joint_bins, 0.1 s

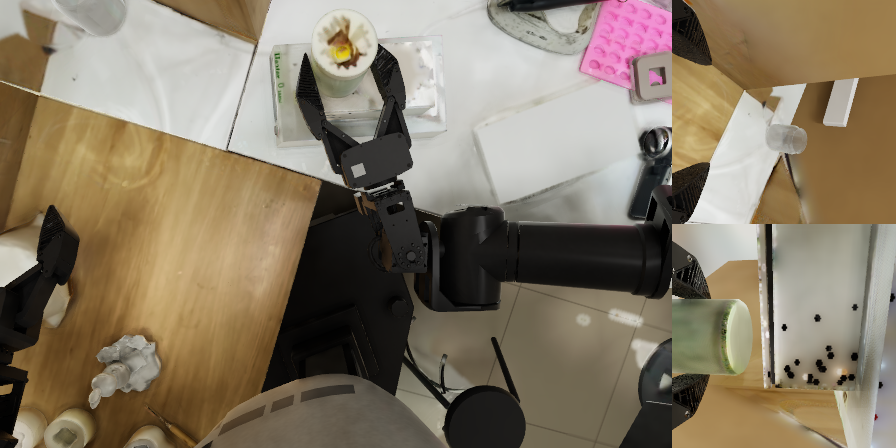R joints -16 -59 74 -119 155 26 71, 421 -193 219, 100 0 4, 0 100 0, 66. L joints 24 23 19 -158 64 72 33, 372 220 211, 80 -13 -59, -16 -99 1, 92. Camera 277 -105 710, -10 -4 -99, -34 -94 7

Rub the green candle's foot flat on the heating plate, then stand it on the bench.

128 127 128 127 128 128 128 129 128 128 128 128 128 128 128 255
